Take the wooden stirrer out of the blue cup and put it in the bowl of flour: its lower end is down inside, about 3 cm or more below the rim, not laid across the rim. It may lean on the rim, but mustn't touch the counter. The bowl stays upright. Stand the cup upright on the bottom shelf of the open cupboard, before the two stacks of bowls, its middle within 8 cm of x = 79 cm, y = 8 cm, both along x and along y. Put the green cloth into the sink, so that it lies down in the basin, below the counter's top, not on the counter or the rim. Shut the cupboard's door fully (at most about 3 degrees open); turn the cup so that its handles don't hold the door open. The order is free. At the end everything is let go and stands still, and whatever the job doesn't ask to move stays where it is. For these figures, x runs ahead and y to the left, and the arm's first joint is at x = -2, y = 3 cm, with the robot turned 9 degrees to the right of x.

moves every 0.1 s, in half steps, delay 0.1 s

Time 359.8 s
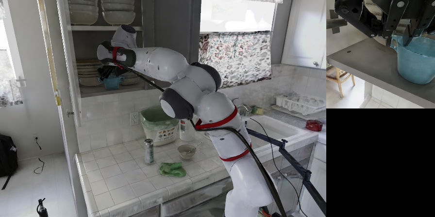C519 R419557541451573548442514420028e523542418

R540448440502506504472
R541456418500512508472
R538472405498516512475
R525494425498512512484
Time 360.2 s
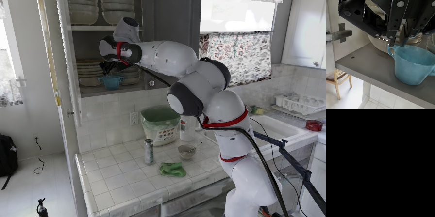C519 R425548534452571552439516423011e529537411

R517508429497512514493
R512514452498510512500
R510510442499516514500
R511504428501520516500
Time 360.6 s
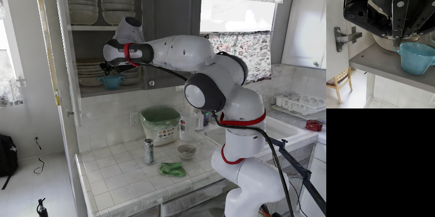C519 R428549523452569554434512426000e539531403

R508496438503518514500
R513486430507522514500
R519480425511528516500
R525476415511532516500
